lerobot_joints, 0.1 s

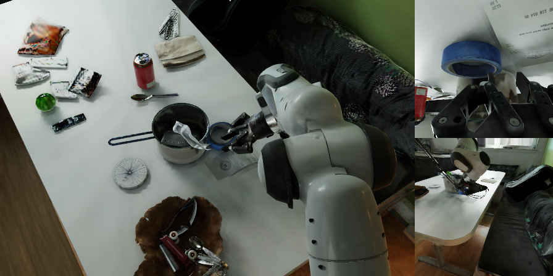R joints 0 55 -10 -85 70 116 -135, 691 70 45, 10 74 -66, -99 14 1, 40. Camera -25 231 1106, 57 -8 -82, -15 -99 0
{"j1.pos": -0.2, "j2.pos": 55.0, "j3.pos": -9.7, "j4.pos": -85.0, "j5.pos": 70.1, "j6.pos": 115.9, "j7.pos": -135.4, "grip.pos": 45}

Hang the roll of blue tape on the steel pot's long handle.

{"j1.pos": 0.0, "j2.pos": 56.9, "j3.pos": -9.3, "j4.pos": -83.1, "j5.pos": 70.7, "j6.pos": 117.3, "j7.pos": -135.2, "grip.pos": 46}
